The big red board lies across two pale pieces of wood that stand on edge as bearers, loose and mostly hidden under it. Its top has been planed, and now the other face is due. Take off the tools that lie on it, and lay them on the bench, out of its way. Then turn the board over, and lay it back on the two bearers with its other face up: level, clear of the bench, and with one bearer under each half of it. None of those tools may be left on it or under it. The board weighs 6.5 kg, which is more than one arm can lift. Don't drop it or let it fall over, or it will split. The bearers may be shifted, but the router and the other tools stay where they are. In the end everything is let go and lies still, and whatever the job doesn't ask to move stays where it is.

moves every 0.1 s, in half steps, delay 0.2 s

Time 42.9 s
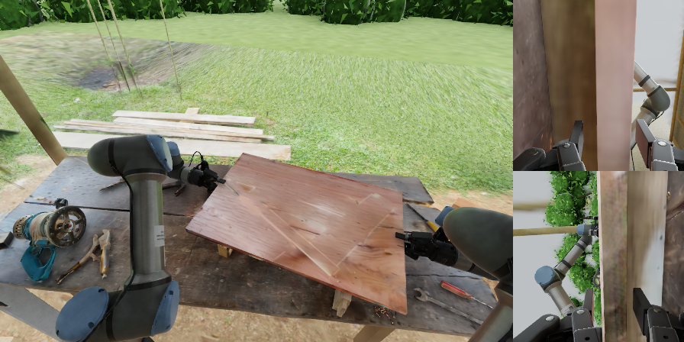C541 R622691374408501539501600499036 L464693442592499461499400501047

R500496500502500500480 L500496500500500500469
R500498500502500500482 L500498500500500500475
R500498500500500500482 L500498500500500500475
R500498500500500500482 L500498500502500500475
hold
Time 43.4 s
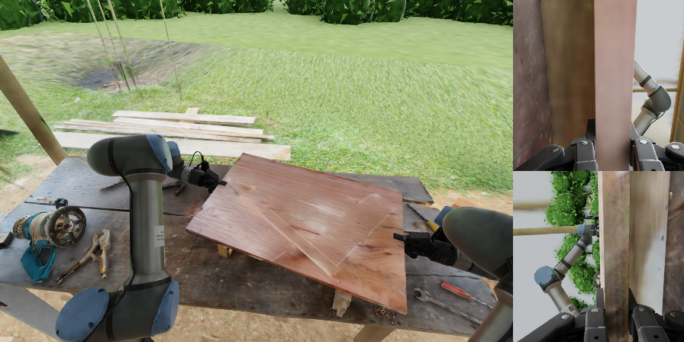C541 R621691374408501539501600500018 L464693442592499461499400501026

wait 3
R500496500 L500494500
R500492500 L500492500
R500490500 L500488500
R500486500 L500486500
R502486500 L500486500
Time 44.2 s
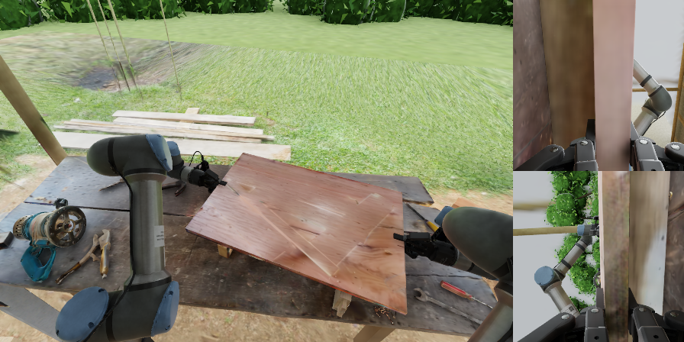C541 R621691374408501539501600500018 L464692442592499461499400500026

R502486500 L500486500
R502486500 L500484500
R500482500 L500482500
R500480500 L500478500
R500478500 L500476500
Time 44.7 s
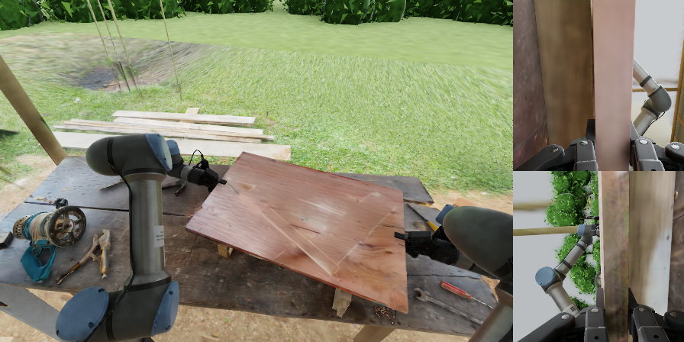C541 R621689374408501539501600500018 L464690442592499461499400500026

R500484500 L500480500
R500490502 L500488500
R502496502 L500494500
R500496502 L500494500
R500496500 L500494500
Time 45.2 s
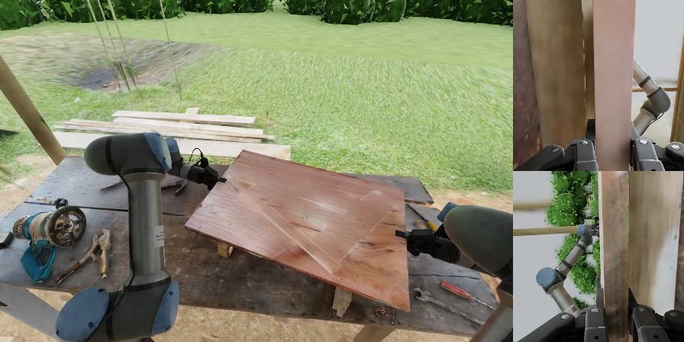C541 R621686374408501539501600500018 L464688442592499461499400500026

L500494502
L500494502
L500494500
L500496500
L500496500
L500496500
L500496500
L500496500
R499496494 L499496494
R496496489 L495496487
R494496481 L492496481
R492496479 L492494479
R491498475 L491494475
R490498471 L490494471
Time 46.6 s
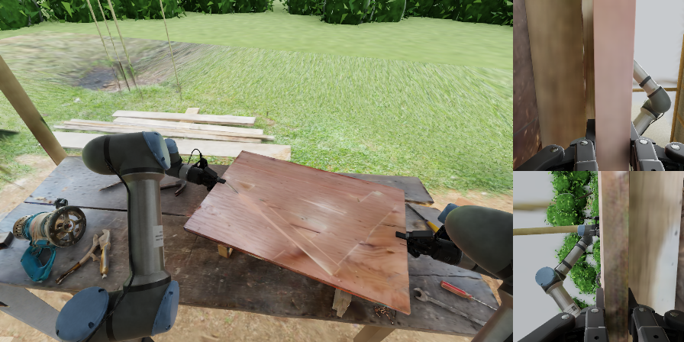C541 R621686372408501539501600500018 L463688439592499461499400500026

R494498479 L491496477
R493496477 L491496477
R491496477 L491496475
R491496475 L491494475
R491496477 L491494477
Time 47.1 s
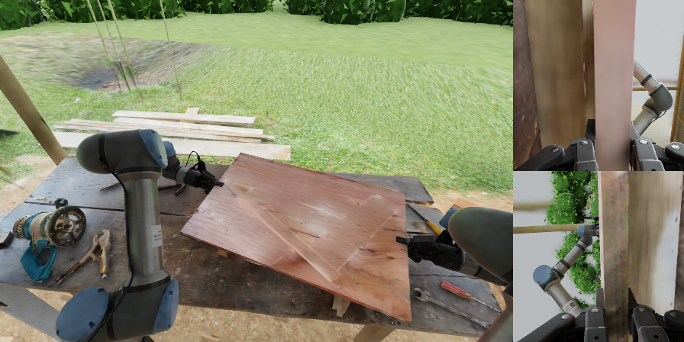C541 R619686366408501539501600500018 L461688434592499461499400500026

R491496475 L491496475
R491498475 L491496475
R491498475 L491496475
R491498473 L491496473
R491496475 L491496473
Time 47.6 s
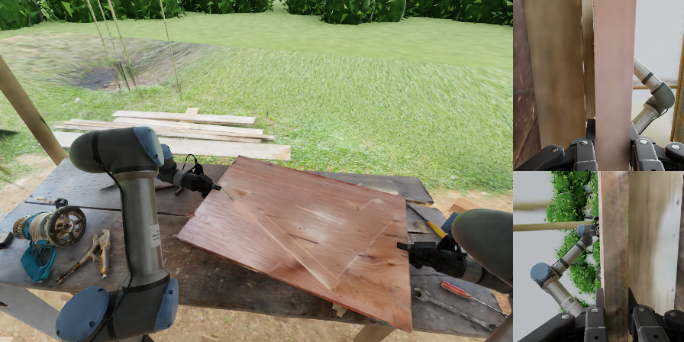C541 R617686361408501539501600500018 L459688429592499461499400500026

R491496477 L491496475
R491496475 L491496473
R491498475 L491496475
R491498475 L491496475
R491498475 L491496475
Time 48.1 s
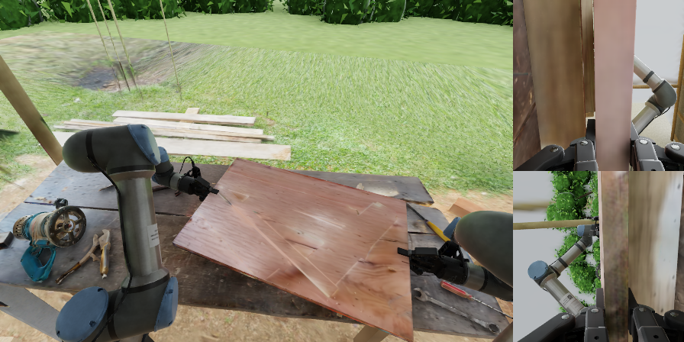C541 R615686355408501539501600500018 L457687423592499461499400500026

R491498475 L491496473
R491498477 L491496475
R491498475 L491496473
R491496475 L491496475
R491498475 L491498475
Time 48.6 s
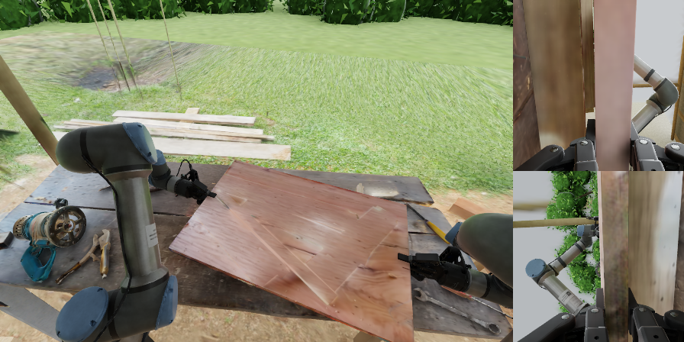C541 R613686350408501539501600500018 L455687417592499461499400500026

R491498473 L491498473
R491498475 L491498473
R491498475 L491496475
R491498475 L491496475
R491498475 L491496475
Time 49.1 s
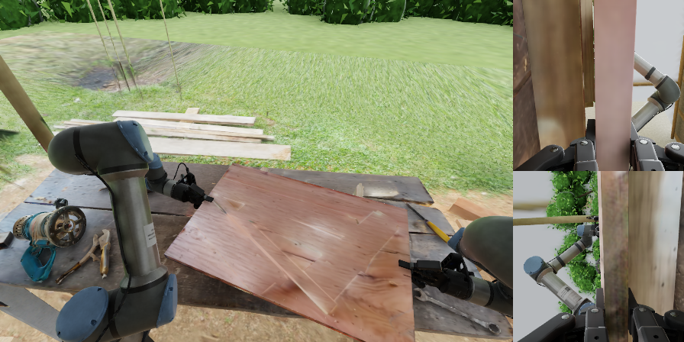C541 R611686345408501539501600500018 L453687412592499461499400500026

R494504481 L494502481
R495510485 L494508483
R495514487 L495514487
R497516495 L496514493
R500514498 L500512500
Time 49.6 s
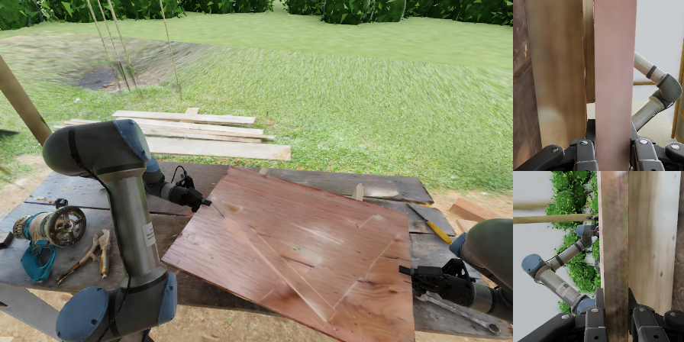C541 R609687341408501539501600500018 L452689408592500461499400500026

R500514498 L500512498
R500512498 L500510498
R500512498 L500510498
R500510498 L500510500
R500510498 L500510500
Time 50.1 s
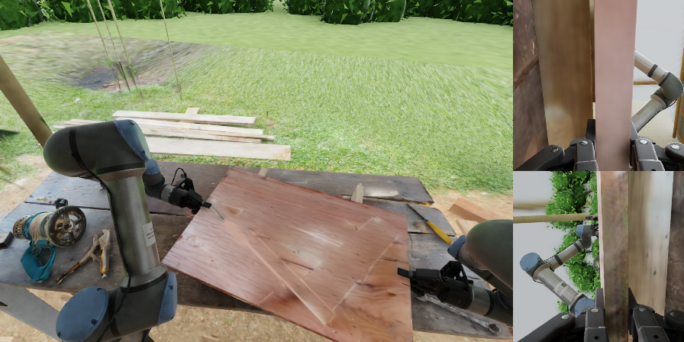C541 R609690341408501539501600500018 L452691408592500461500400499026

R500508498498500502515 L500508500498500498516
R500506498498500502515 L500504500498500498516
R500502498498500500515 L500502498498500498516
R500504500500500500508 L498502500500500500508
hold
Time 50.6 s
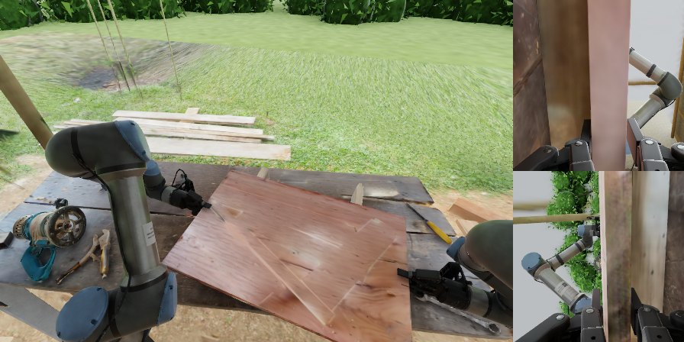C541 R609691341408501539500600500033 L452692408592499461499400500042

hold
hold
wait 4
R496500489 L496500489498502500500
R491500477 L491500477
R487498468 L487500468498506500500
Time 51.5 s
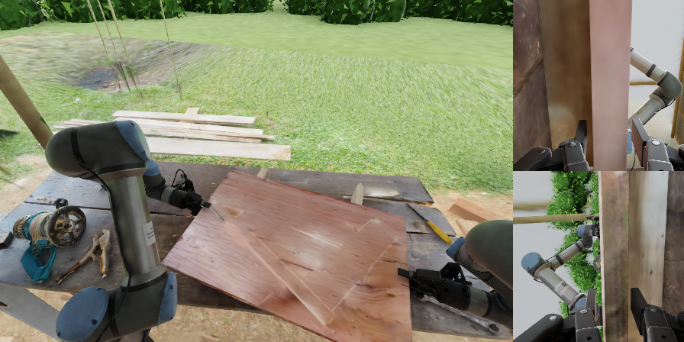C541 R609691340408500539500600500033 L451692407592499461499400500042

R488496470500502500500 L486496470
R488496470 L486496470500506500500
R490498469498502500500 L488496470498504500500
R490498469 L488498470498506500500
R491498477500502500500 L491496477
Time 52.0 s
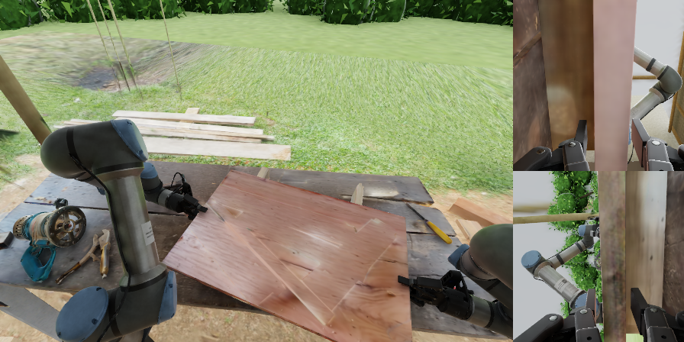C541 R606691333408500540500600499033 L448693400590498457499400502042

R491496477 L490496480500504500500
R491496475500502502500 L489496476500504500500
R490498469 L486498470500506500500
R488498470 L488498470
R488498470500502500500 L488496470498506500500
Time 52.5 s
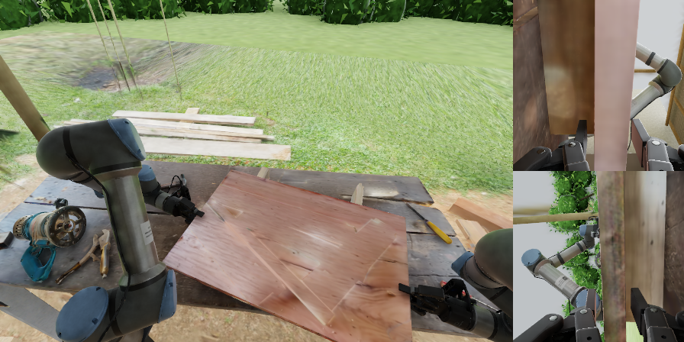C541 R604691327409499541498600498033 L446693394589498454499400503042

R488496470 L488496470
R490498469 L486496470498506500500
R493498477 L490498480
R491498477500502500500 L490498480500504500500
R491496475 L491498475500504500500
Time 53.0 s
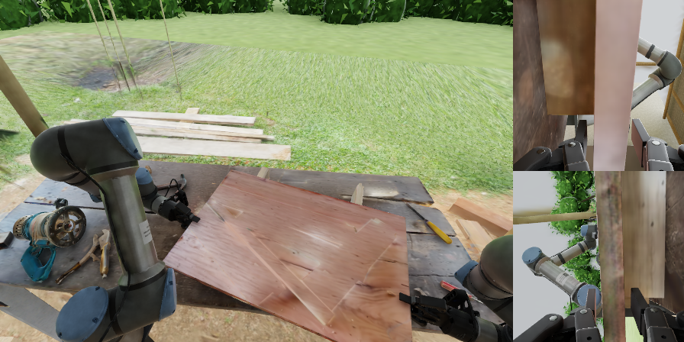C541 R602691321409499542498600498033 L443692388587497450499400505042

R488496470498502502500 L488496470500506500500
R490498469 L488496470500506500500
R488498470498502502500 L486496470500506500500
R490498469 L486498470498506500500
R488498470 L486498470
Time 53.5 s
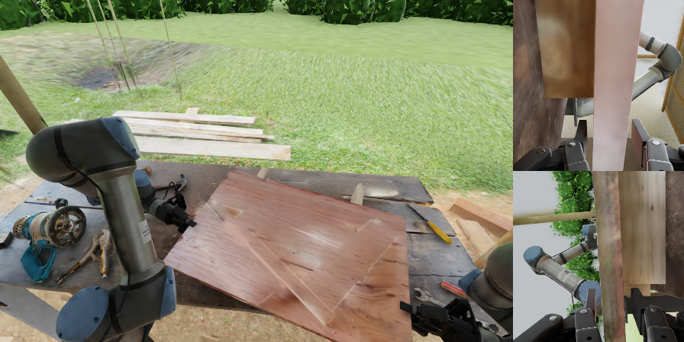C541 R599691315410498543496600497033 L440692382585496447499400505042

R491498477 L491498477
R491498477500502500500 L491496477500504500500
R491498475 L489498476
R490498469 L486498470498506500500
R488498470500502500500 L486498470498504500500
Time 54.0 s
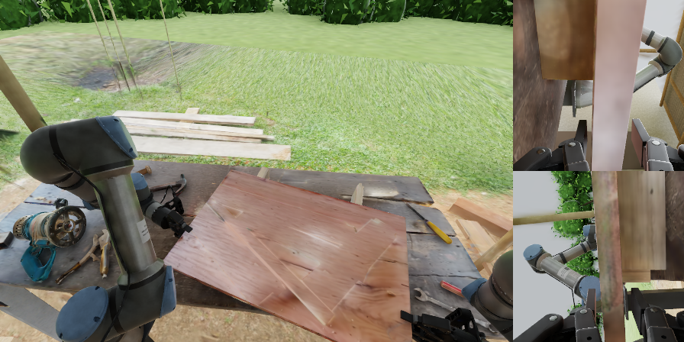C541 R597691309411497545495600497033 L438692376583496444499400506042

R490498469 L488496472498506500500
R488498470498504502500 L488498472500506500500
R490498471 L488498472
R491498477 L489498478500504500500
R494498479 L492498479
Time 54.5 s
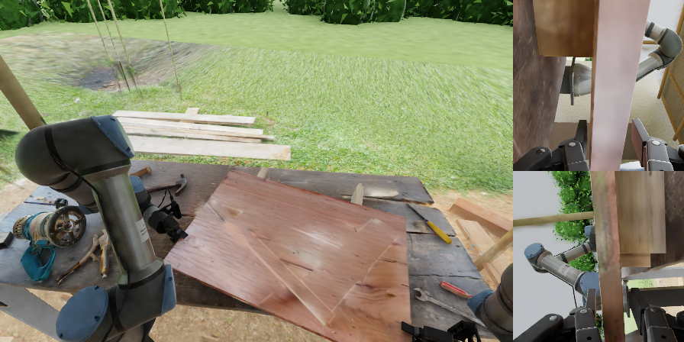C541 R594691302411496546494600496033 L435692370580495441499400508042

R492498481 L492498481500504500500
R492498479 L492498481
R493498483 L493498483500504502500
R494498483500502500500 L493498485
R495498485 L493498485498504500500
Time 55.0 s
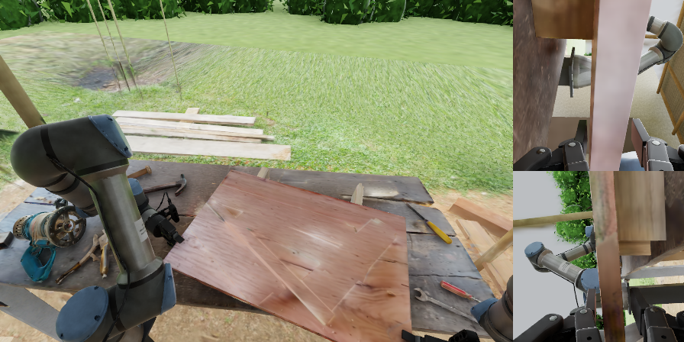C541 R593691297411496546494600496033 L433692365579494439499400508042

R495498487 L493498487
R496498489 L496498489
R496498491 L498498488
R498498490 L496498491500502502500
R498498490 L496498491
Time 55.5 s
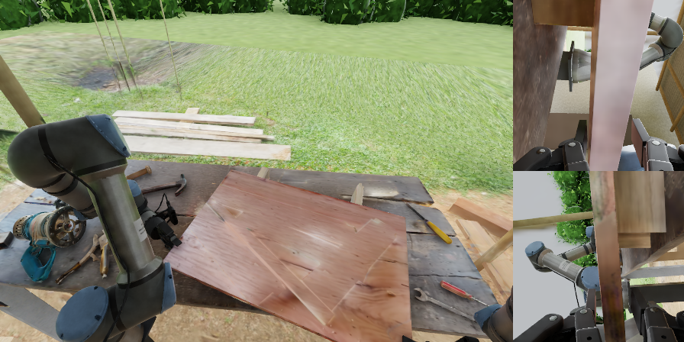C541 R591691295412496547493600496033 L431692362578494438499400509042

R498498490498502500500 L496498493
R496498493 L498498492
R497498495 L497498495
R499500494 L497500495500502500500
R499500494 L497500495
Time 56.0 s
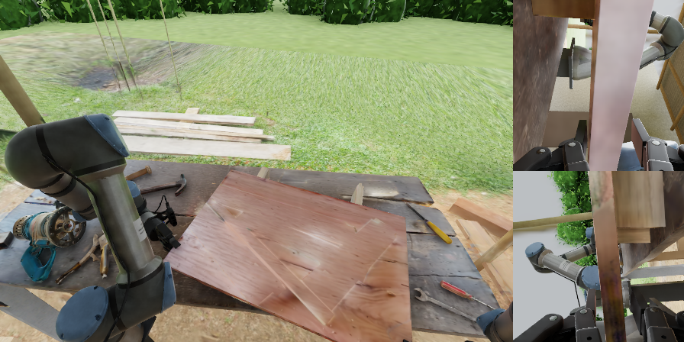C541 R591691293412496548493600495033 L431692361578494437500400509042

R499500494 L499500494
R497498496 L499500494
R499498494 L499498494
R499498494 L499498494
R499498494 L499498496
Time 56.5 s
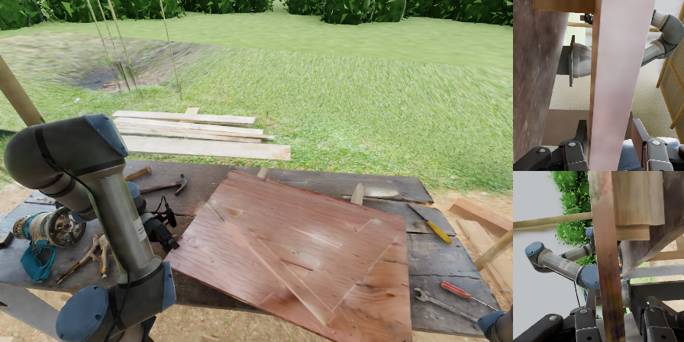C541 R590691292412496548493600495033 L430692359577494436500400509042

R499498494 L497498496500502500500
R497498495 L497498495
R499500494 L497498495
hold
hold
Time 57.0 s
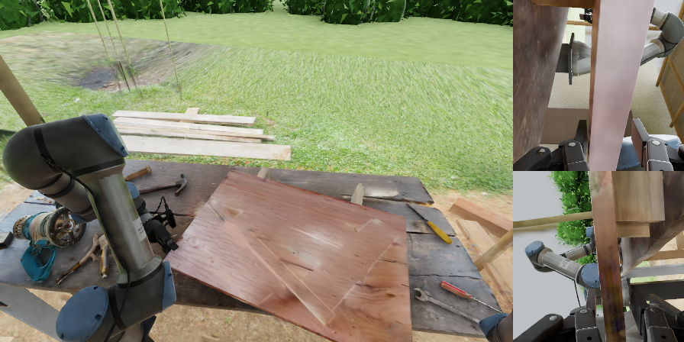C541 R590691290412496548493600495033 L430692358576494436500400510042

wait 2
R500496500 L500496500
R500492500 L500494500
R500490502498500502500 L500492498
R500490502 L500492498498500500500
R500490502 L500490498
R500490502 L499490496
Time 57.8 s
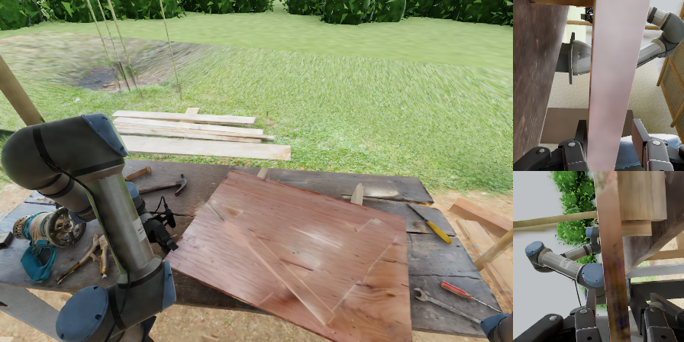C541 R590690290412496548492600495033 L430691358577495436500400509042

R502486502 L499486496496498501500
R503482504498498500500 L499484494
R503474504496498501500 L499476494494498501500
R501470504494498501500 L499472496494498501500
R501464504493500504500 L500466498492498502500
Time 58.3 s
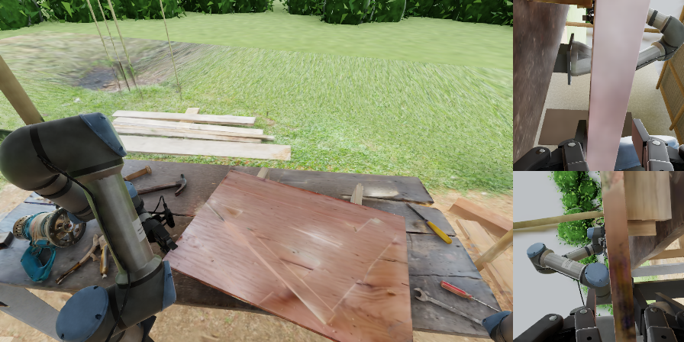C541 R590687291412496547492599494033 L429689358577494437501401511042

R501464504493500504500 L500464500490498502500
R501470504495500503500 L502470500492500502500
R501470504495500503500 L500470502492500502500
R501470504493500504500 L500468502492500502500
R501470504493502504500 L500470502492498502500
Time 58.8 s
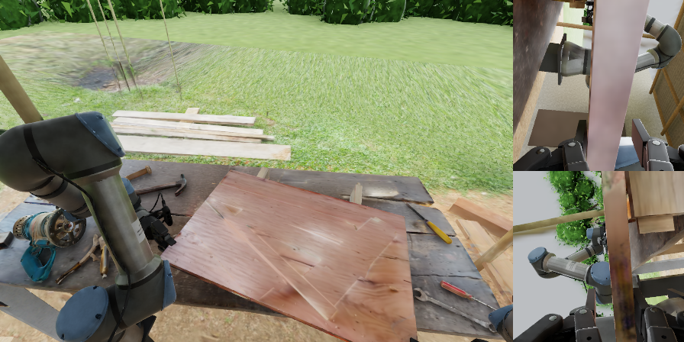C541 R591681291412497547491599489033 L429683358578493438503401516042

R501472504495500503500 L501470504494498501500
R501468504495500503500 L501468504492498502500
R501470504495500503500 L503470504493500504500
R501472506495500503500 L503470504493498504500
R501470506493500504500 L501470506495498503500
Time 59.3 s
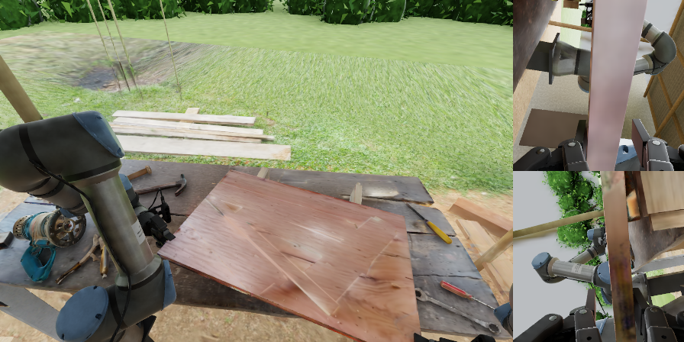C541 R591674292412497548488598484033 L430676358579491439505402521042

R501472506493500504500 L501470506494498501500
R501470506493502504500 L501470506492500502500
R501470506495500503500 L503468505492498502500
R501472506 L503470505492498502500
R501472506495500503500 L503470505495498503500
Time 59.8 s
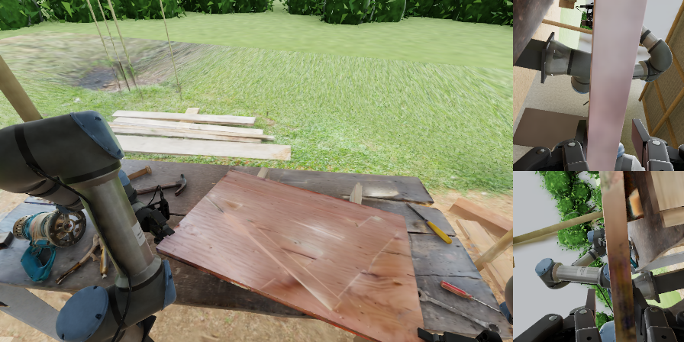C541 R591668293412498548486597479033 L430670360580490441507404526042

R501470506493500504500 L504468507493498504500
R501472506493500504500 L504470507494498501500
R501472506494500501500 L504470507492498502500
R502470508495500503500 L504468507492498502500
R502472508495500503500 L504470507493500504500
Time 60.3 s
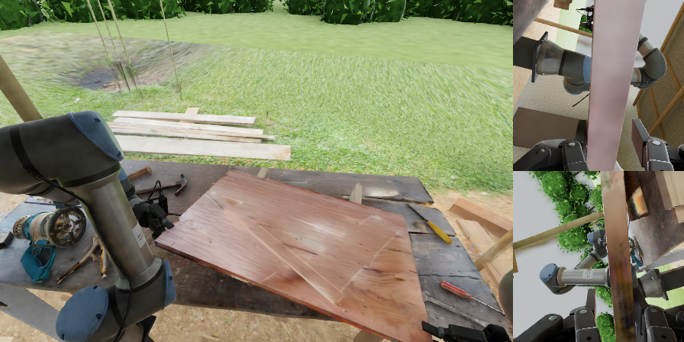C541 R592663294412498548484595475033 L430665361581489442508405529042

R502472508495500503500 L504470507492500502500
R502472508493500504500 L504468507492500502500
R504472507495500503500 L504470507492498502500
R502474508495500503500 L504470507495498503500
R502470510494500501500 L504468509493498504500
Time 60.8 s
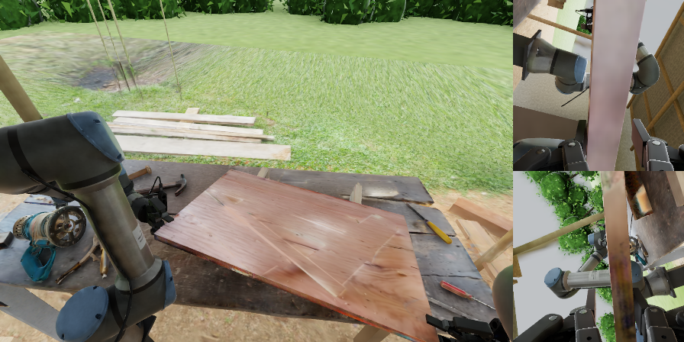C541 R592657296412499548482594470033 L431659363582488443510407534042

R502472510492500502500 L504470509494498501500
R504472509493500504500 L504470509492498502500
R504472509493500504500 L504470509492498502500
R504474509 L504470509493500504500
R502474510494500501500 L504470509493500504500
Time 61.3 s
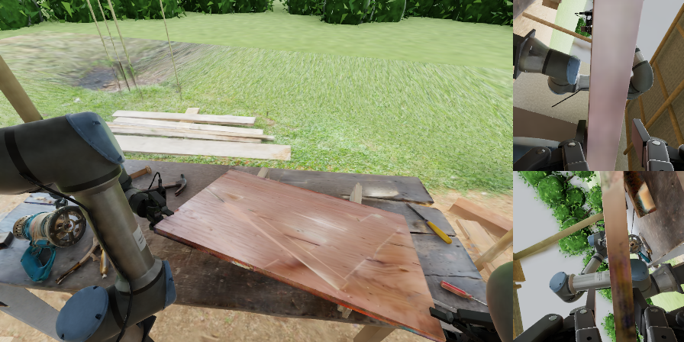C541 R593651298412499548480592465033 L432653365583488445512409539042

R504472511495502503500 L504470511493500504500
R504476509495502503500 L504472509494498501500
R504476509495500503500 L506472509494498501500
R504476511494500501500 L506472509494498501500
R503470514495500503500 L507468513491498504500
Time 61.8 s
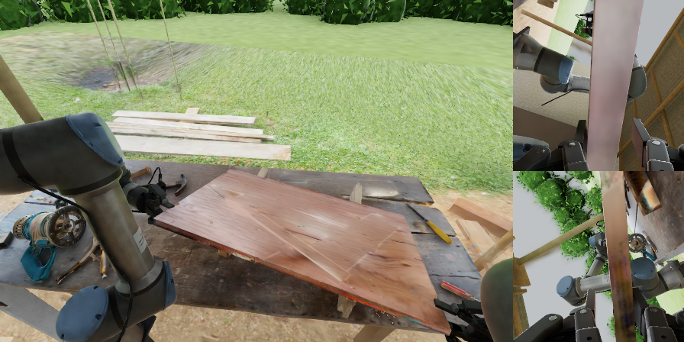C541 R594646300413500549478590462033 L432648367583487446514410542042

R503472514495500503500 L507468513493498504500
R502474512495500503500 L507470513493498504500
R504474511492500502500 L506470511492498502500
R504474511494500501500 L507470513492498502500
R505474513495500503500 L507470513492498502500
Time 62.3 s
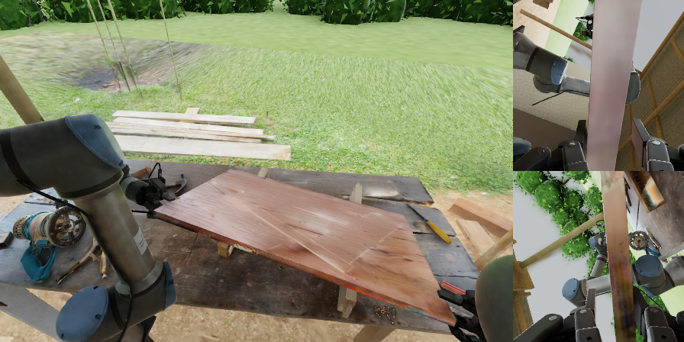C541 R595640303413500548477587457033 L433642369584487448516413547042

R505474513495500503500 L507470513495498503500
R505476513493502504500 L507472513493498504500
R505476513494500501500 L507472513493500504500
R505476513495500503500 L507472513492500502500
R505474515495500503500 L507472513492500502500
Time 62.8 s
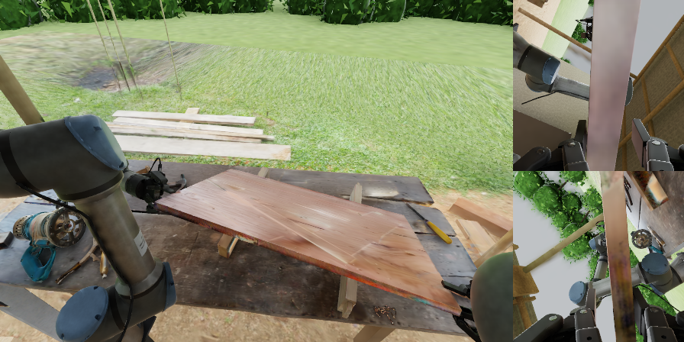C541 R596635305413501549475584453033 L434637372585487450517416551042

R505476515493502504500 L507472515492498502500
R505476515494500501500 L507472515493498504500
R505476515494500501500 L507472515495498503500
R505476515494500501500 L507472515495498503500
R505476515495502503500 L507472515493498504500
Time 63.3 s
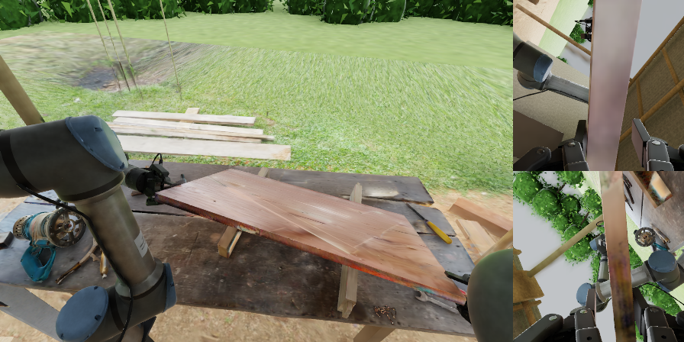C541 R597630308412501548473582449033 L435632375586486451519419555042

R505476515495500503500 L507472515493498504500
R505476515495500503500 L507472515493498504500
R505478515492500502500 L507472515494498501500
R507478515494500501500 L509472514492500502500
R505478515494500501500 L507476513492500502500
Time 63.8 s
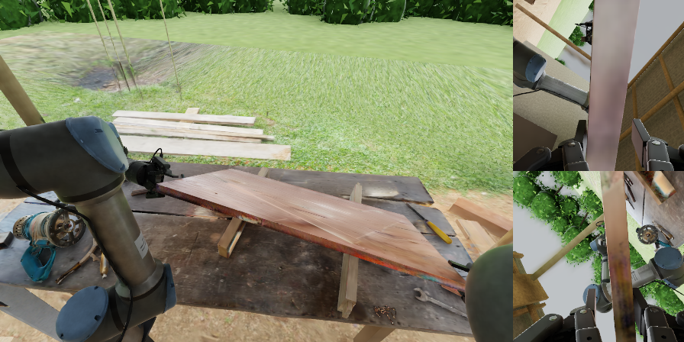C541 R598625311412502548471579445033 L437627379587487453520422559042

R505480515 L507478513493500504500
R504484511495500503500 L505482513494498501500
R504486511 L506482511
R504488509 L506484509496498501500
R504490509496502503500 L506486509
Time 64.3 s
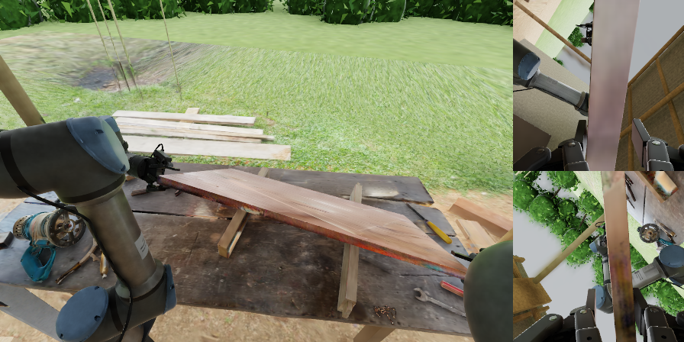C541 R599620314412503548471576442033 L438623381587486453521424562042

R503494505 L504490507
R501498504 L503492504
L502496502
L502496502
L502496502
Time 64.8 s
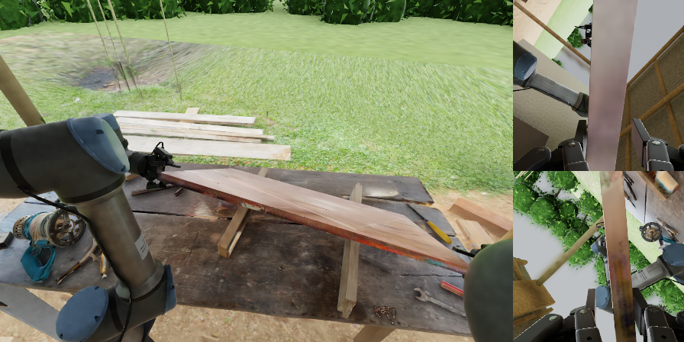C541 R600619315413503549469575441033 L438621382588487454521425562042

L502496502
L502496502
L502496502
L502496502
L502496502
L502496502
L502496502
L502496502
R500496502 L503492504496500501500
R503492505 L504488507
R504488507498500500500 L506484509494500501500
R504488509496500501500 L506484509
R504486509494500501500 L506482511494500501500
R507484513494500501500 L505482515492498502500
R507482515495500503500 L507478517493498504500
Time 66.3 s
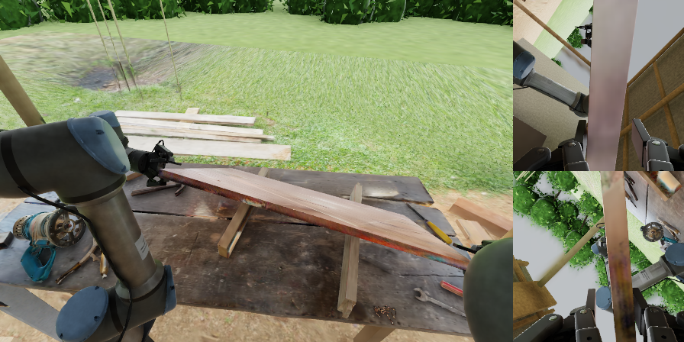C541 R600617317413503549469573440033 L439619384588487454522426564042

R507480517495500503500 L507478517493498504500
R507480517495500503500 L508476519493500504500
R509480516494500501500 L508476519492500502500
R509482516495500503500 L508476519492500502500
R510482518495500503500 L508476519493498504500
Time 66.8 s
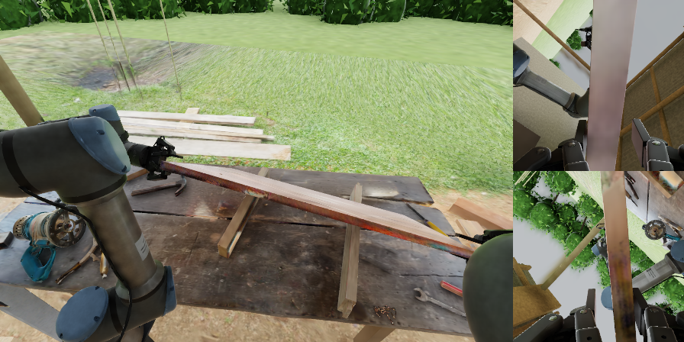C541 R601613320413504549468570437033 L440615387589487455524430567042

R510482518493500504500 L508478519493498504500
R510482518493500504500 L508478519493498504500
R510484518493500504500 L510478518492500502500
R508484519495500503500 L510478518493498504500
R508484521494500501500 L510478520492500502500
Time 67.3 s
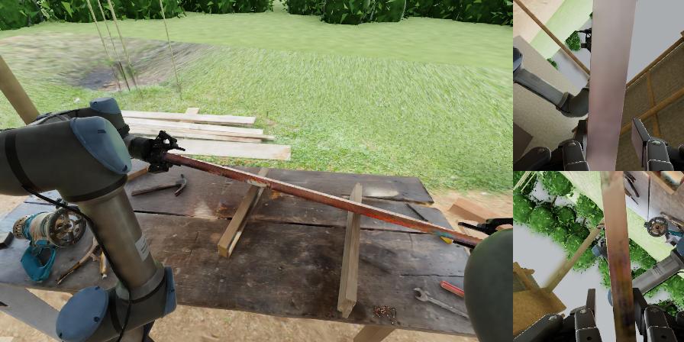C541 R603608324413504548466566433033 L442611391589488457525434571042

R510484520494500501500 L508480521493498504500
R510484520495500503500 L510478520493500504500
R510484518495500503500 L508480521493498504500
R510484518495500503500 L510480520493500504500
R510484520493500504500 L510480520492498502500
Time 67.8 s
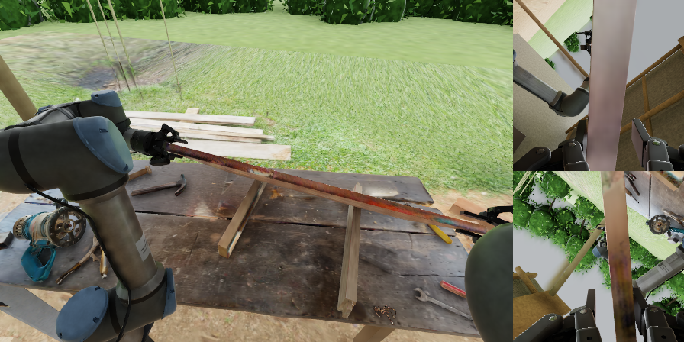C541 R605604329412504548465563430033 L443606396590489458526438574042

R510484520493500504500 L510480520493498504500
R510484520493500504500 L511480522493498504500
R510484520494500501500 L511482522493500504500
R511484522495500503500 L511480522493500504500
R513484524493500504500 L511480524491498504500
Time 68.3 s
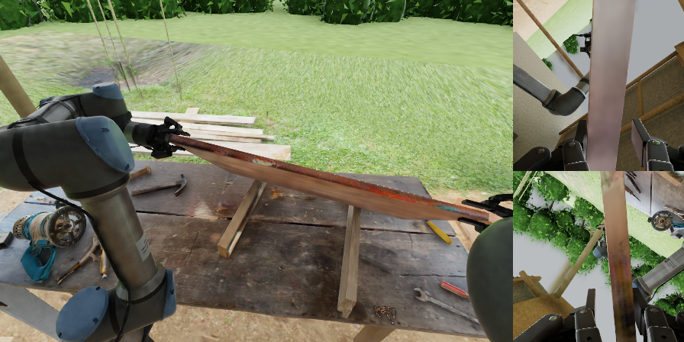C541 R606600333412505548464558427033 L445602400591489459527442577042

R513484526493500504500 L511478526491498504500
R510490518 L508486519492500502500
R508490519494500501500 L508486519494500501500
R510488520495500503500 L510486520495500503500
R510486520495500503500 L511484522495498503500
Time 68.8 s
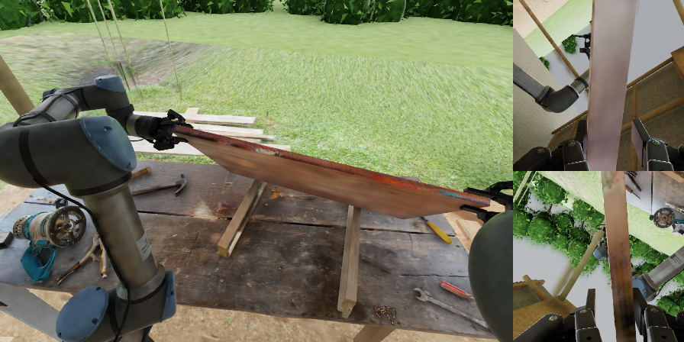C541 R608597337412506547463554425033 L447599404591489460528447580042

R510486520495502503500 L511486522493498504500
R511486522493502504500 L509486525493498504500
R511488522493500504500 L509486525493500504500
R511488522495500503500 L511486524495500503500
R513488524494500501500 L511486524493498504500
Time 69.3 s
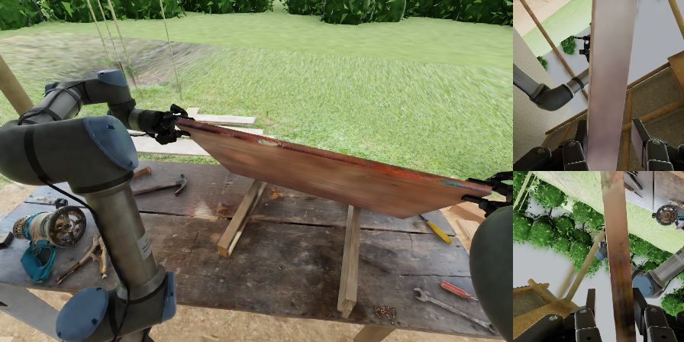C541 R610594342412506548461549422033 L449595409592491462529451582042

R513488522494500501500 L511486524495498503500
R513490522493500504500 L511488524493498504500
R511488524493500504500 L509486527493500504500
R511490524495500503500 L509488525493500504500
R511490524494500501500 L509488525495500503500
